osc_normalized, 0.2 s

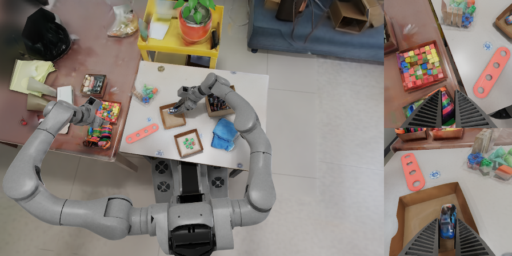R 573 54 24, -10 64 -76, 99 -4 -16, 29. L 488 416 151, 21 -14 -97, -54 -84 0, 23. Camera 31 -15 1329, 31 -1 -95, -8 -100 -1

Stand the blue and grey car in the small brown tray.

[-0.005, 0.013, 0.006, 0.003, -0.002, 0.010, 0.56, 0.000, 0.000, 0.000, 0.000, 0.000, 0.000, 0.62]
